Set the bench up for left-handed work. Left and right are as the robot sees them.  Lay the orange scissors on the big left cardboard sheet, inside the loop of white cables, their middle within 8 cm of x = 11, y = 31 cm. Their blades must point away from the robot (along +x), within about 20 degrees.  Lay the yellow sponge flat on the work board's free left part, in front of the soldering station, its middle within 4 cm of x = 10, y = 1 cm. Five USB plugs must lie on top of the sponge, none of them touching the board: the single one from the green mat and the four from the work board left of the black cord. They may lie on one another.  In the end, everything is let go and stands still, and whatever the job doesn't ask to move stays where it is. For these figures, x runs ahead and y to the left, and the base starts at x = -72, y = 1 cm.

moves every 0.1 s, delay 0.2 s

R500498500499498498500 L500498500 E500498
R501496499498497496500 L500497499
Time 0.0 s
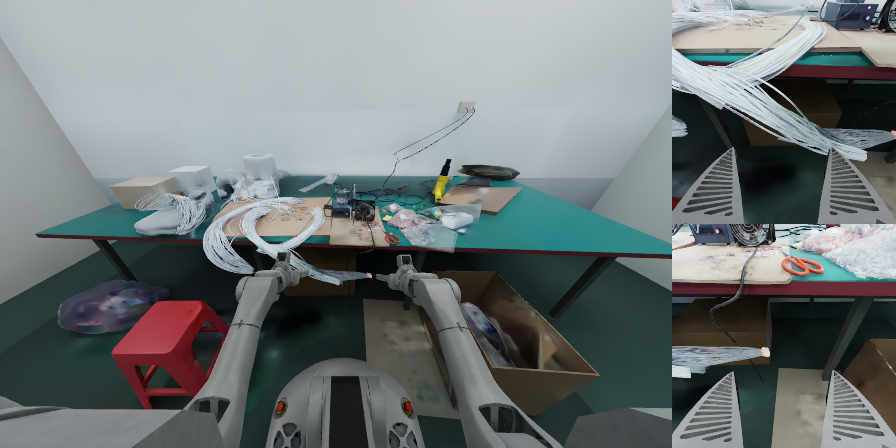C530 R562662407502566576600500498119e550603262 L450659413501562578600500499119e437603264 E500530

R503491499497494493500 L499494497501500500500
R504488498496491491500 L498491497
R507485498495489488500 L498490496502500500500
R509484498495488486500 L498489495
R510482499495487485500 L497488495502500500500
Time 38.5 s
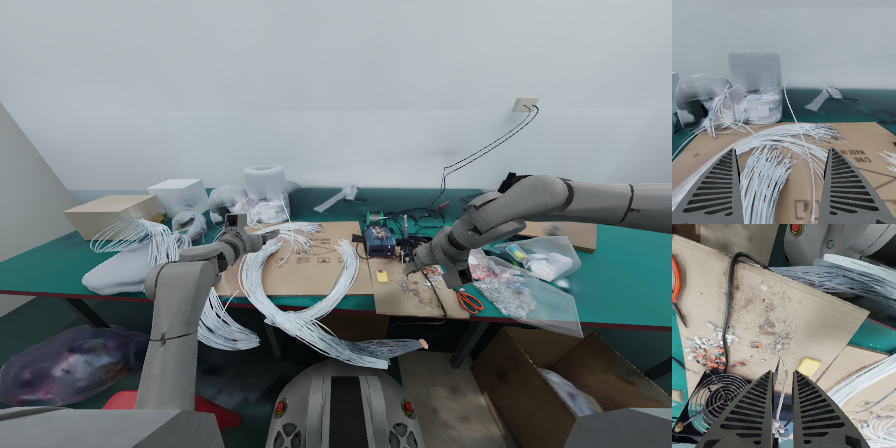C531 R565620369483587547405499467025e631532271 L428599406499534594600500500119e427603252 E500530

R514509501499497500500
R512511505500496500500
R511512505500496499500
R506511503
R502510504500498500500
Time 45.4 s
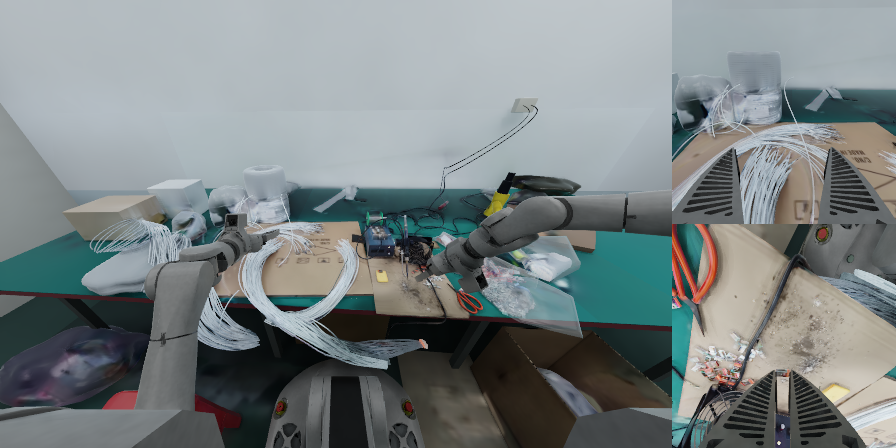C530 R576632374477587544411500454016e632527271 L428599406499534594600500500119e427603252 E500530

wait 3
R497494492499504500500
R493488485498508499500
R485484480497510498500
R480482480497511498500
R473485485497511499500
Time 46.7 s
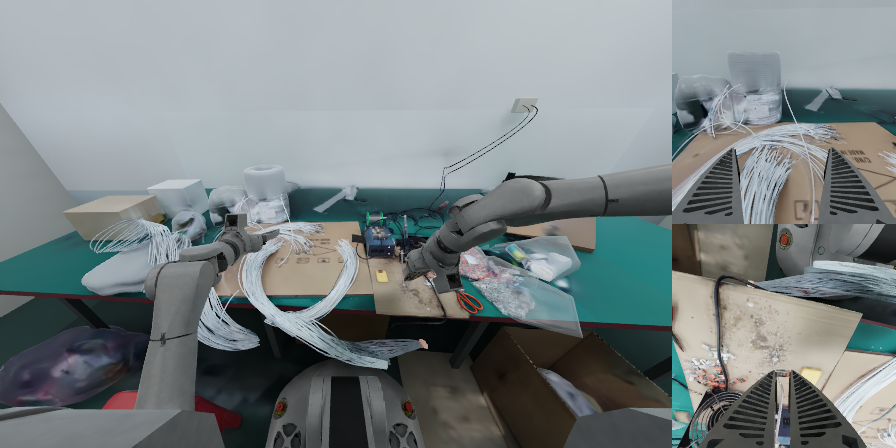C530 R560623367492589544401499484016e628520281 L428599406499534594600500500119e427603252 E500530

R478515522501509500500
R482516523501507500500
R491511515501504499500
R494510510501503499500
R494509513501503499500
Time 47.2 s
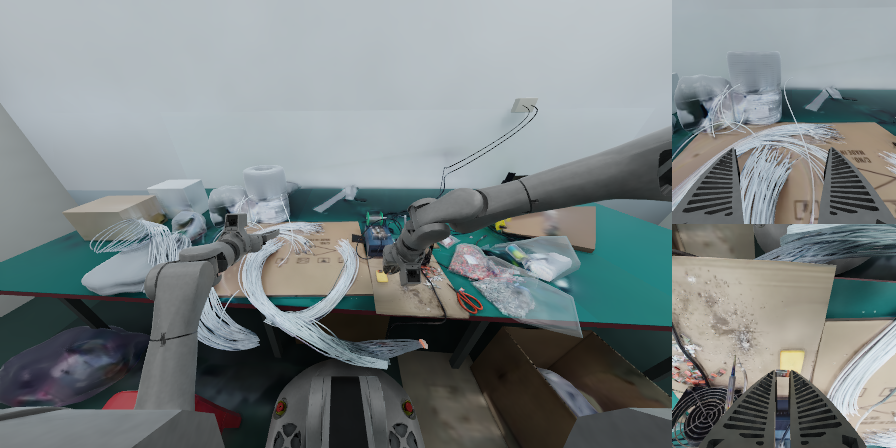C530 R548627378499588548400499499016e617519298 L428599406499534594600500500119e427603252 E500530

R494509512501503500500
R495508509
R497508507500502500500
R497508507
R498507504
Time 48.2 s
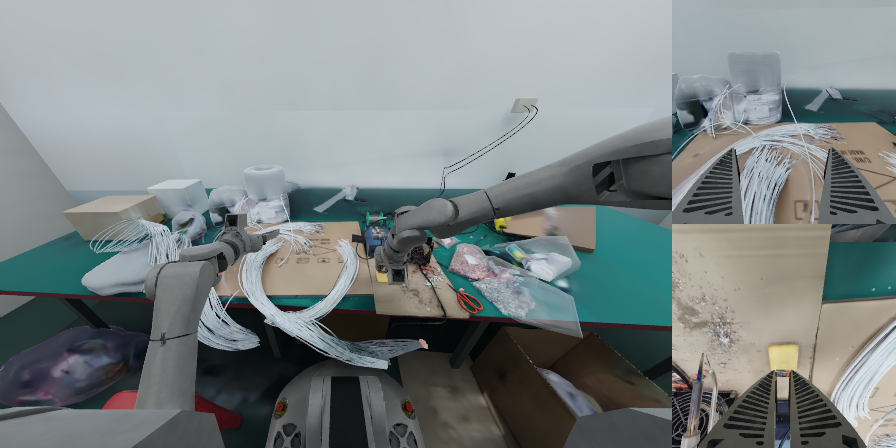C530 R545634386502587550400499505016e611523306 L428599406499534594600500500119e427603252 E500530

R499505503
R500504503
R500502502501500500514
R499501501501500500510
R499501500500500499505
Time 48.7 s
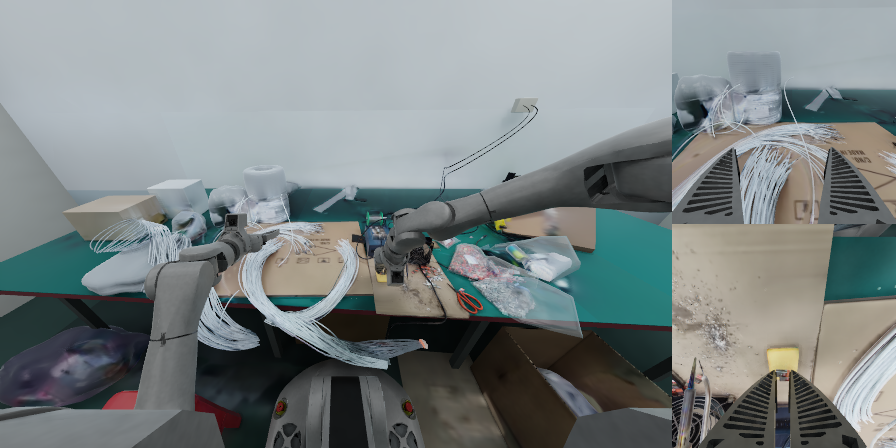C530 R545636386502587550400499505018e610524306 L428599406499534594600500500119e427603252 E500530

hold
Re501504499
Re502504499
R502502498
hold
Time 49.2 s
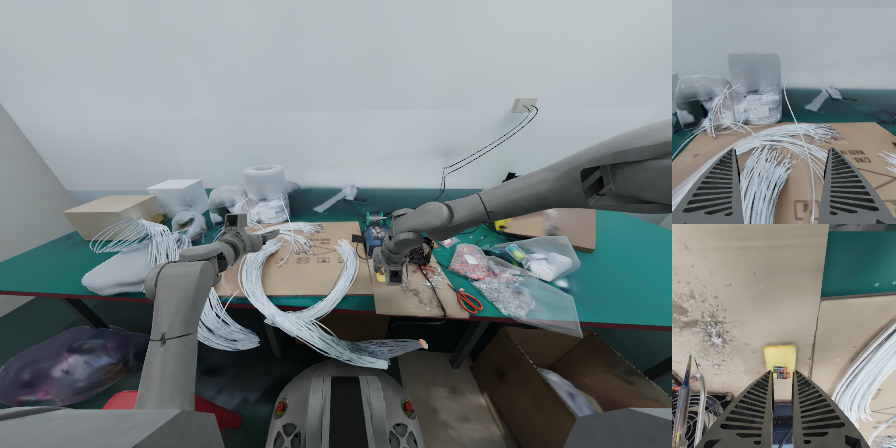C530 R545636387502586550400499505025e609525307 L428599406499534594600500500119e427603252 E500530

hold
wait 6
R500492496
R501483492500499500500
R505471484501493501500
R510464476501488501500
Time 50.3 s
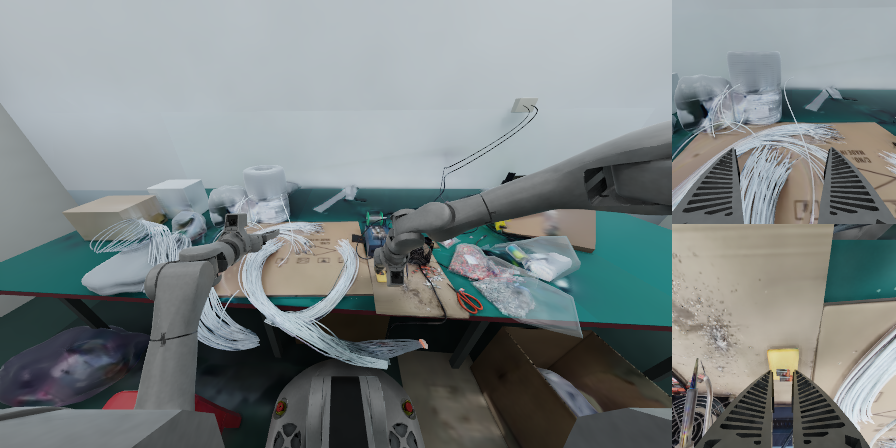C530 R545635385502587550400500505025e611524304 L428599406499534594600500500119e427603252 E500530

R518464475501486501500
R521465479502484501500
R525472485501484501500
R528477490500484501500
R532486497499484500500
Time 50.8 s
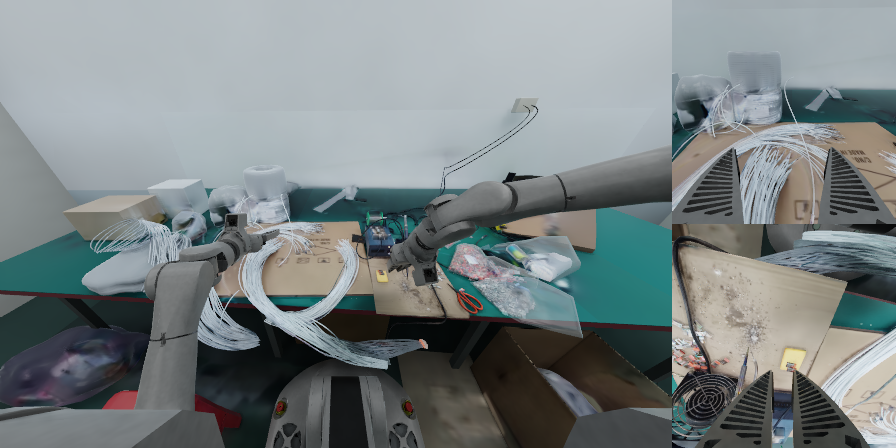C530 R552621373490586550402500481025e625519288 L428599406499534594600500500119e427603252 E500530

R536491502499484500500
R536498507499485500500
R535503510499486500500
R530509514498486499500
R527513517498486499500
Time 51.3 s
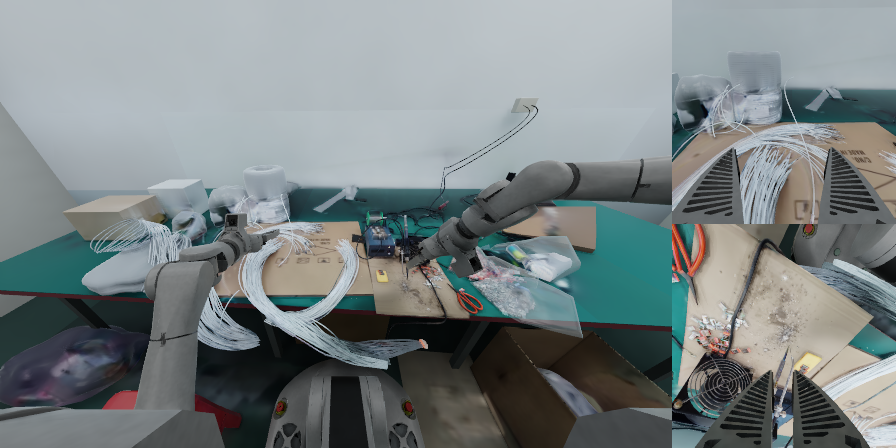C530 R568616374476587544412500452025e631521274 L428599406499534594600500500119e427603252 E500530

R520519519497486499500
R514521522497487499500
R506515514498492499500
R502513512499494499500
R500513515499493500500
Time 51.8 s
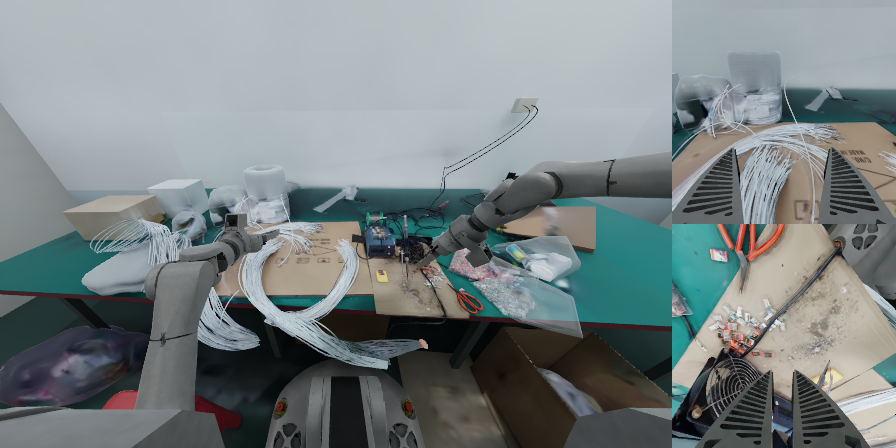C530 R579623382469589534426499433025e628520280 L428599406499534594600500500119e427603252 E500530

R500509511500495500500
R499507507500497499500
R498507508500497500500
R498508510500496500500
R498508509500496500500
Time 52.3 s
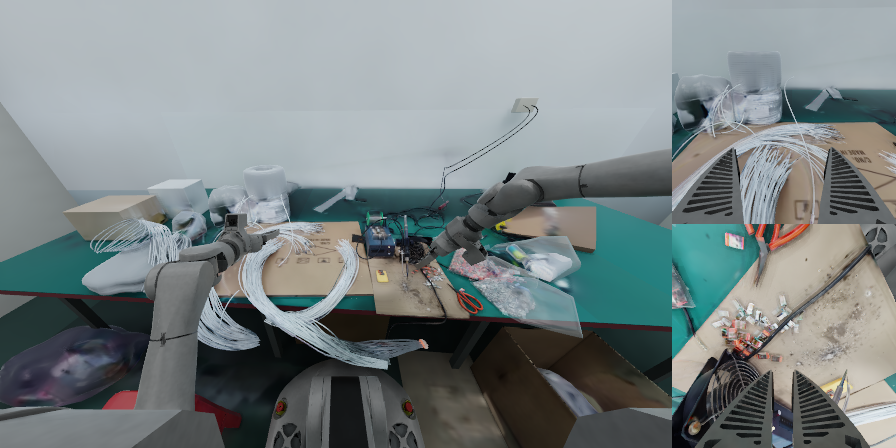C530 R580628387467590530431499428025e625520287 L428599406499534594600500500119e427603252 E500530

R497504505
R497504504
R497505505500498500500
R497505505
R497503504
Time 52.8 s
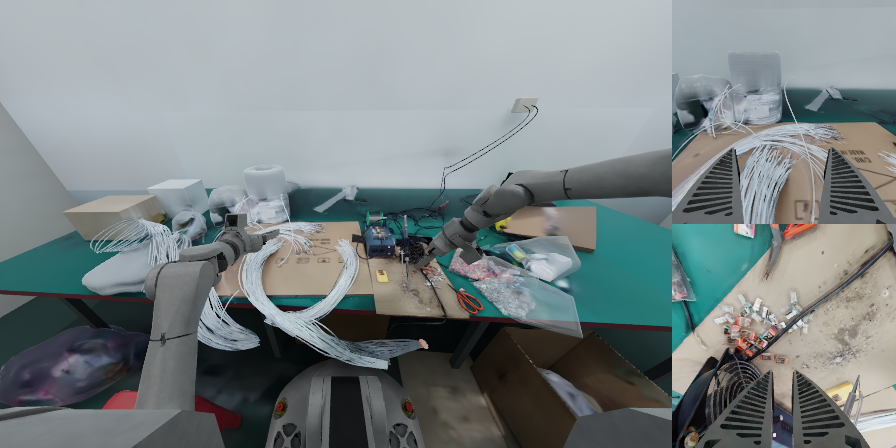C530 R581631390467590529434500425025e623521290 L428599406499534594600500500119e427603252 E500530

R497503503
R496503503
R496504503
R496504503
R496502503
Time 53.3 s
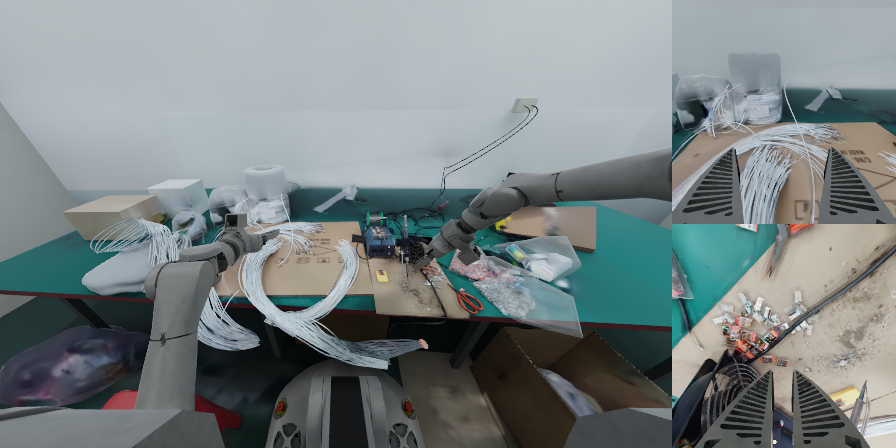C530 R580633391467590528435500424025e622522292 L428599406499534594600500500119e427603252 E500530

R496499503
R496498503
R497498502
R497498502
R498499502
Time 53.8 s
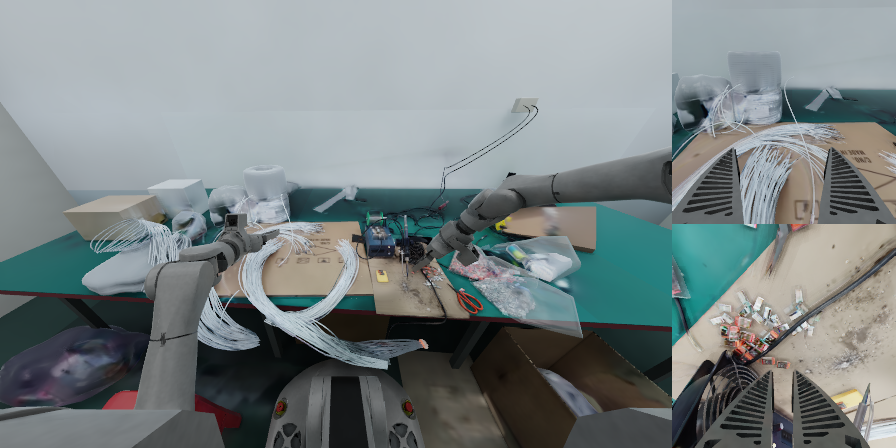C530 R580634391467590528435500424025e622522293 L428599406499534594600500500119e427603252 E500530

hold
hold
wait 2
R498505501
R497510502
R497512502
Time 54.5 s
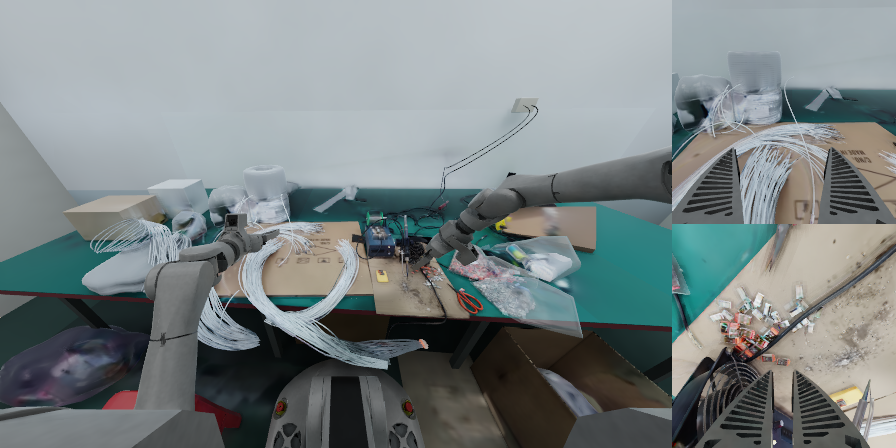C530 R579634392466590528435500424025e622522293 L428599406499534594600500500119e427603252 E500530

R498512502
R498509502
R499508501
R499504501500500500486
R500502501500500500486
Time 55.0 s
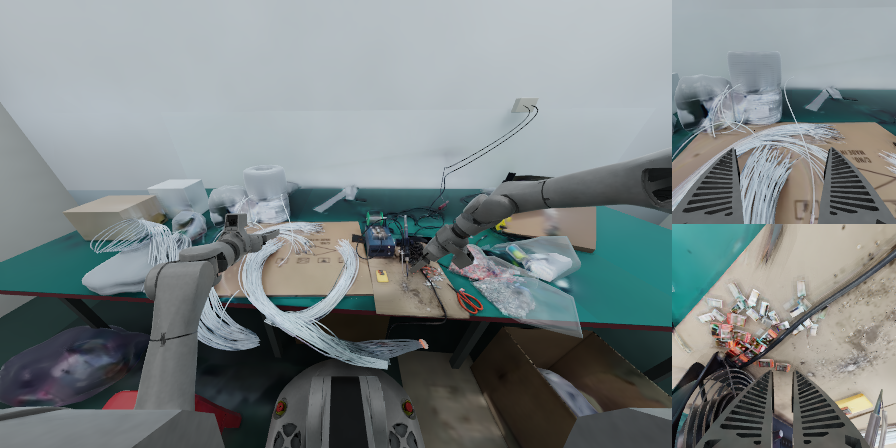C530 R578639393466590528435499424025e620524295 L428599406499534594600500500119e427603252 E500530

R500500501500500500494
hold
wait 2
R501493499500500500507
R502486498
R506481496
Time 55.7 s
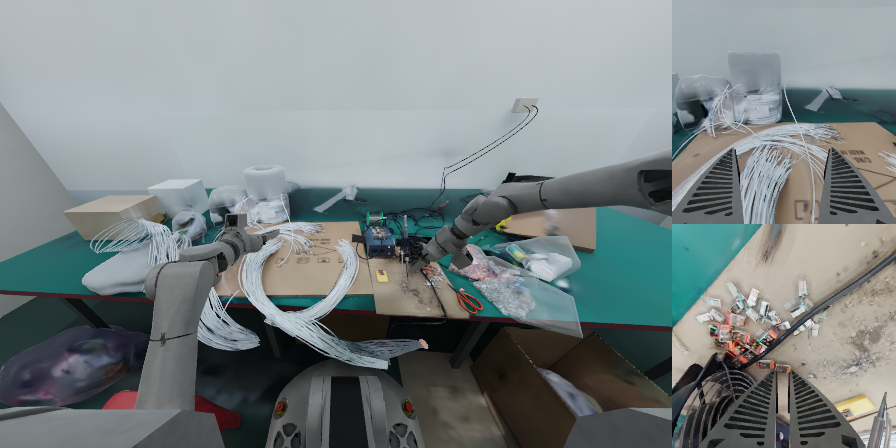C530 R578639393466590528435500424014e620525295 L428599406499534594600500500119e427603252 E500530

R510482493
R508489495
R505496497
R504501497
R504502497
